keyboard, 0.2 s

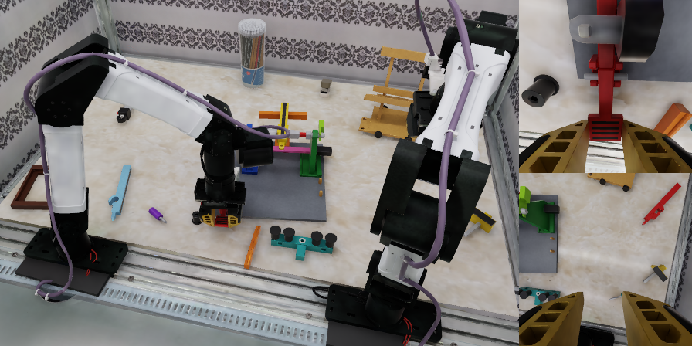R 302 507 615, 2 91 42, 100 0 -5, 35. L -82 721 588, -3 99 -11, 100 2 -6, 28. Camera 755, 0 70 71, 100 1 0

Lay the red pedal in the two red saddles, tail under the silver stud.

L> f1 s1 x28
